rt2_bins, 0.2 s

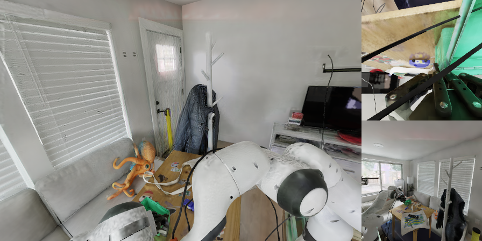R 542 290 57, -3 -79 -61, 100 -4 0, 3. Camera 256 576 618, 50 -78 -36, -85 -52 -6

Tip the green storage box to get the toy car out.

0 129 129 129 127 128 128 255
